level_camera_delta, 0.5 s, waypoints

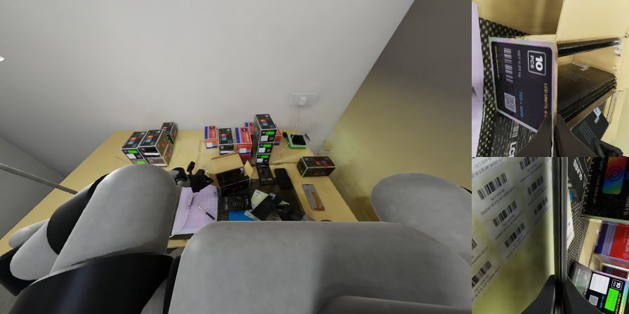R 198 650 277, -62 47 63, -32 -88 34, 5. L -124 577 383, 65 63 42, 60 -77 23, 2. Base. Camera 701, 0 72 69, 100 0 0

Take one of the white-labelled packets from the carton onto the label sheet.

R501500502501500499551 L500500500500500500499 B500500500
